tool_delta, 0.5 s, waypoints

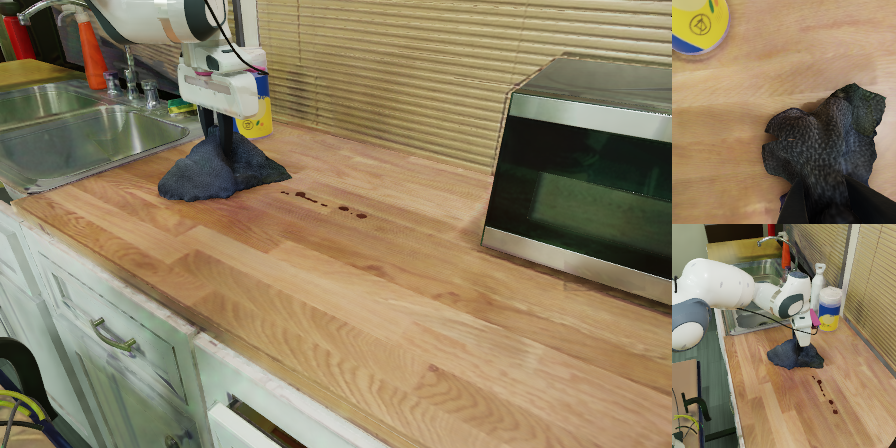R -230 324 836, 0 100 0, 75 0 -66, 30. Camera 387, 0 51 86, 100 -1 0

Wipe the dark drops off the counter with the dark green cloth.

R523579502500499498470
